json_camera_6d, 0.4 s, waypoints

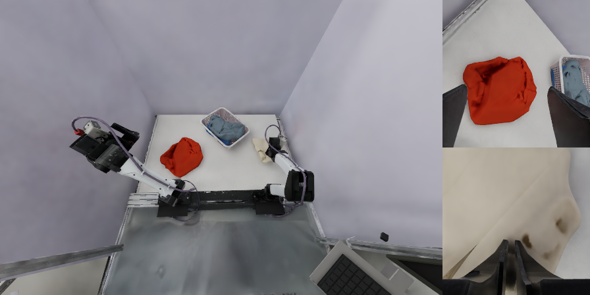R 365 39 1008, 38 -13 92, 83 49 -27, 8. L -421 -34 631, -30 -51 81, 71 -69 -17, 87. Camera 955, 3 -51 -86
{"right": {"position": [0.365, 0.039, 1.008], "rotation": [0.419, -0.860, -0.292, 0.826, 0.494, -0.271], "gripper": 0.008}, "left": {"position": [-0.421, -0.034, 0.631], "rotation": [-0.640, -0.517, -0.568, 0.706, -0.687, -0.171], "gripper": 0.087}}

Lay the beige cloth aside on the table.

{"right": {"position": [0.368, 0.050, 1.019], "rotation": [0.413, -0.869, -0.273, 0.833, 0.482, -0.271], "gripper": 0.000}, "left": {"position": [-0.421, -0.035, 0.631], "rotation": [-0.643, -0.516, -0.567, 0.707, -0.684, -0.178], "gripper": 0.088}}
